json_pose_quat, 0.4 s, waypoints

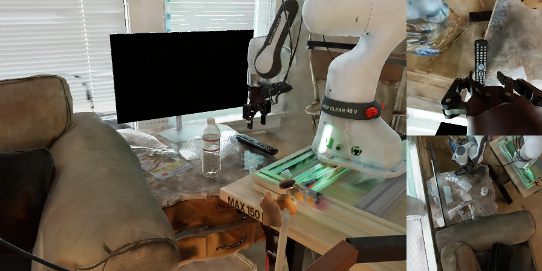R 454 -238 337, -1 -2 -100, 5 100 -2, 75. Camera -329 780 781, 68 -63 -36, -68 -73 0
{"arm": {"position": [0.454, -0.238, 0.337], "rotation": [0.003, -0.027, -1.000, 0.009], "gripper": 0.075}}

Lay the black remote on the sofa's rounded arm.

{"arm": {"position": [0.453, -0.238, 0.278], "rotation": [-0.001, -0.025, -1.000, 0.003]}}
